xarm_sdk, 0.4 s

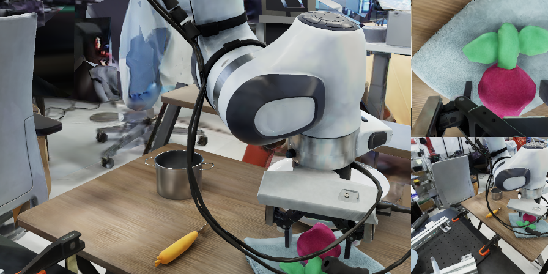R 571 -128 42, 19 5 -98, -28 96 0, 80. Camera -37 -376 459, 75 56 -36, 60 -80 0
arm.set_servo_cartesian([570.8, -128.2, 42.0, -179.8, 11.6, -163.9])
arm.set_gripper_position(781)

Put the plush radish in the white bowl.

arm.set_servo_cartesian([570.3, -129.3, 43.8, -180.0, 11.6, -163.8])
arm.set_gripper_position(784)
